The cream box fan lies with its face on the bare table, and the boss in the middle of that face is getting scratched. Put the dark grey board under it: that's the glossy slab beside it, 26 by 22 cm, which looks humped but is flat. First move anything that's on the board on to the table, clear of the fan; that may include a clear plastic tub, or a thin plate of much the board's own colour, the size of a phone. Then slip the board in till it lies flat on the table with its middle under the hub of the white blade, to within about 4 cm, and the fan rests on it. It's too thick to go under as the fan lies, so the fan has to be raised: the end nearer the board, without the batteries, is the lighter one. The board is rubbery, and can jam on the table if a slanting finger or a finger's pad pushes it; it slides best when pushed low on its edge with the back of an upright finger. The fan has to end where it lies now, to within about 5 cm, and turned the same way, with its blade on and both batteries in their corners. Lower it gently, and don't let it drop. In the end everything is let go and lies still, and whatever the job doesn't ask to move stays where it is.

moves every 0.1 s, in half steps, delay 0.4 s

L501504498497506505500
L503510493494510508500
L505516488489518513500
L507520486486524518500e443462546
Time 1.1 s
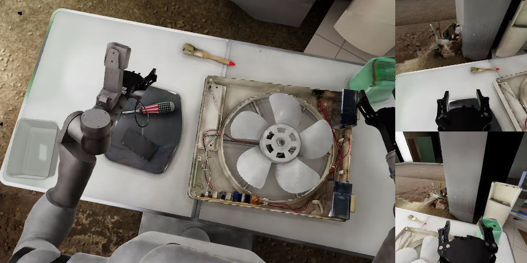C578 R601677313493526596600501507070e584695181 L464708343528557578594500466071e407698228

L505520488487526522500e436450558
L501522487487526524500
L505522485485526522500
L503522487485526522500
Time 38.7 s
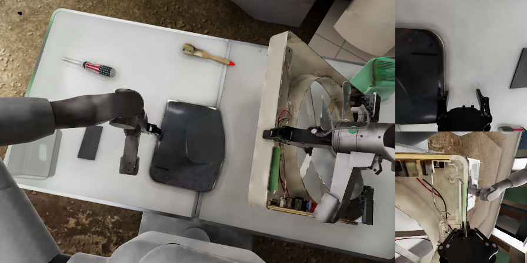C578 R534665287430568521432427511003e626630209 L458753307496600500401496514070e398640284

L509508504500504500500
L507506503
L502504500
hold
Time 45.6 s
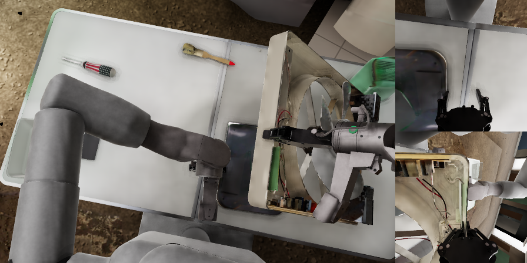C578 R534665287430568521433427511003e626630209 L506754277497600499400497506070e441646297

hold
L496500501
hold
hold
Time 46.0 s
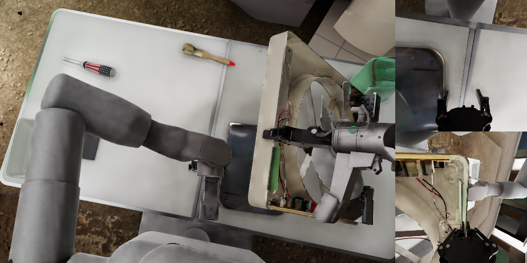C578 R534665287430568521433427511003e626630209 L506754278495600499400495503070e441646297

L498496500500506498500
L496492501500510498500
L496494501500514498500
L500498502499518496500
L504504501500512498500e511486502
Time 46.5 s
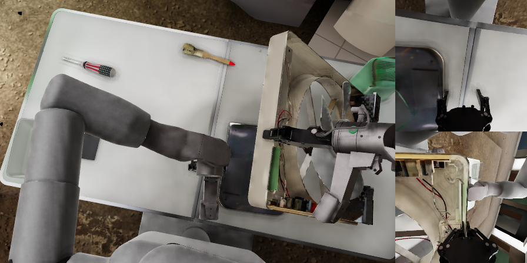C578 R534665287430568521433427511003e626630209 L506754278496600499400496505070e441646297

L506508501500506500500e516492500
L507504503
hold
hold
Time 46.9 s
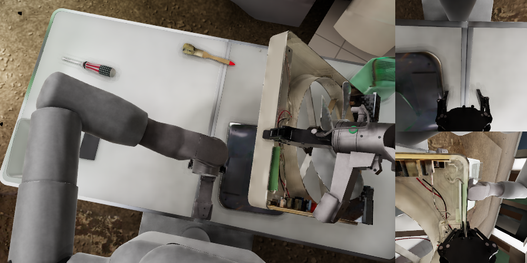C578 R534665287430568521433427511003e626630209 L506754278498600499401498514070e441644297

hold
L502502501
L504502501
L512500497500498500500
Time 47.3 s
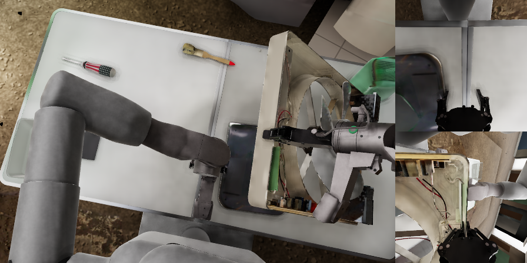C578 R534665287430568521433427511003e626630209 L507754278498600499401498516070e443644297

L517496494500494500500
L529496491500492498500
L540496488500492498500
L531498493500494498500
L529498493501496496500
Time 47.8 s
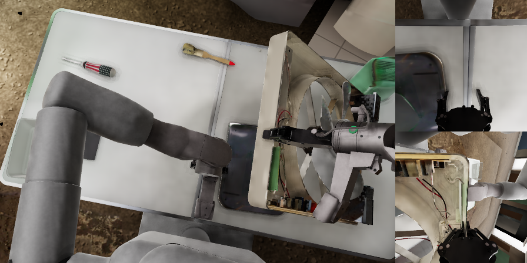C578 R534665287430568521433427511003e626630209 L508754278496600499401497514070e444644297

L528498495501494498500
L532498495499494496500
L528486495499498494500
L522468497498500492500e497484503
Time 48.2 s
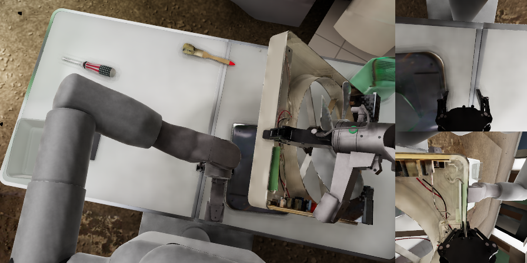C578 R534665287430568521433427511003e626630209 L512754277496600499400496509069e447646297

L515472501
L500488502
hold
hold
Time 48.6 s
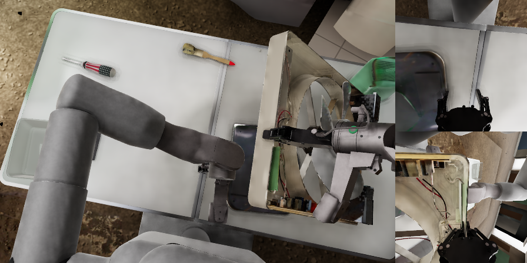C578 R534665287430568521433427511003e626630209 L515751276498600499400498508070e448645297

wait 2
L500498498501506498460
L500496498503514495460
L499492494504524493460
L496490493504530493462
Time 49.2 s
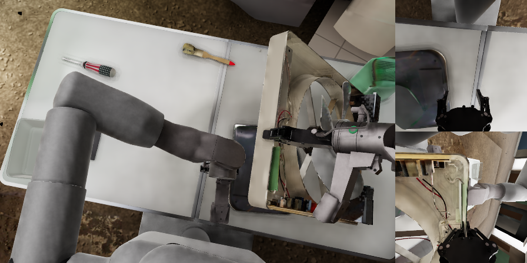C578 R534665287430568521433427511003e626630209 L515750276498600499400498509064e448643297

L496490491504534491474
L496490493506536490491
L498492490506536490500
L501492485506536490500
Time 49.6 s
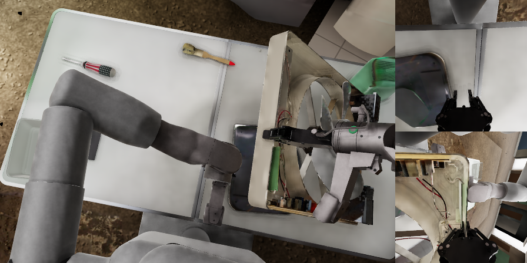C578 R534665287430568521433427511003e626630209 L515748275503600501403502523010e446641297

L502496483504536491500
L506500480504536491500e494500499
L506500482506534492500e494504499
L509500475504534491500
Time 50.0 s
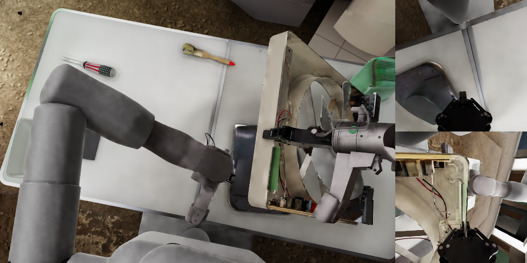C578 R534665287430568521433427511003e626630209 L516747274512599504413508548000e445638298

L508502473504536491500
L507502478504536491500
L509500477504536491500
L507500478506534492500
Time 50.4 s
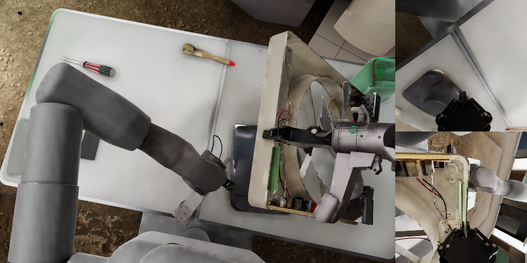C578 R534665287430568521433427511003e626630209 L518746270520598504429512569000e444636298

L512502471506534492500e500514500
L518504463504536491500e502524500
L527506448502536489500
L530506446504536491500
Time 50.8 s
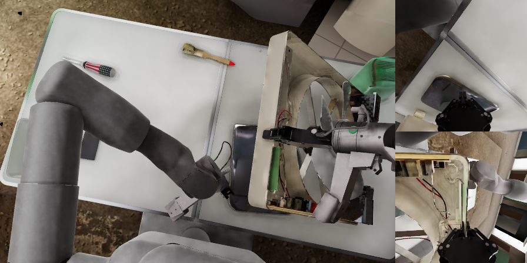C578 R534665287430568521433427511003e626630209 L520746266528596502450513585000e445636298

L531508441504536491500
L534510443504536491500e525538494
L530510446504532493500e517546492
L529506450503526493500
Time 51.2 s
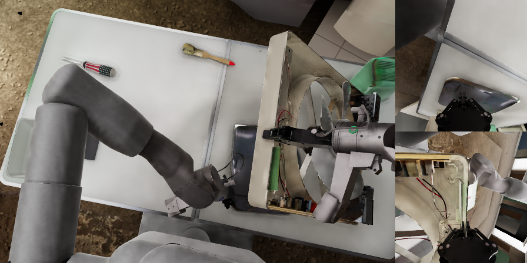C578 R534665287430568521433427511003e626630209 L527747257535593497478512597000e448639297

L524504461501520494500
L517512477501514496500e504534493
L511520485501510498500e494544493
L509520486
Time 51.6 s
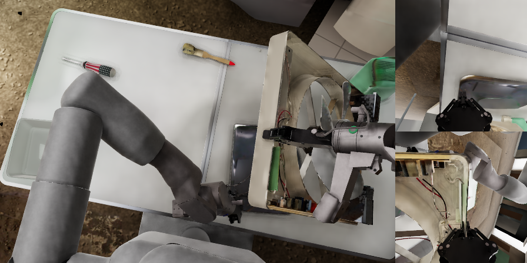C578 R534665287430568521433427511003e626630209 L533748247539591491500509600000e453645296

L506514490500504500500
L505514495
L501518498e486536493
L500518500e478544493
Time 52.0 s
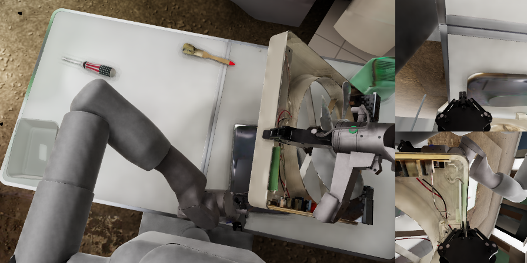C578 R534665287430568521433427511003e626630209 L535751244541591490507508599000e454650295

L501516498
L504510499
L502506500
Le493512497
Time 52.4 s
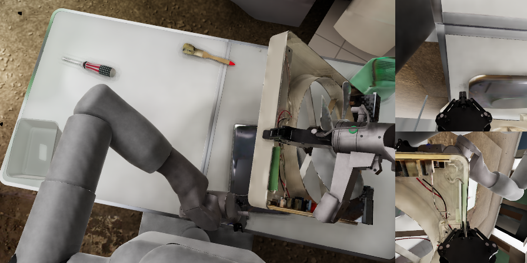C578 R534665287430568521433427511003e626630209 L536753244540591490509508599000e454653294

Le491510498
hold
hold
hold
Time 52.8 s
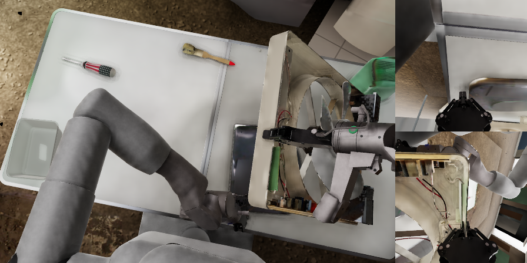C578 R534665287430568521433427511003e626630209 L536754244540591489509508599000e452656293

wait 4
L499500506
L500502510
L502498518
L501496522e482506500
L501496531e476506502
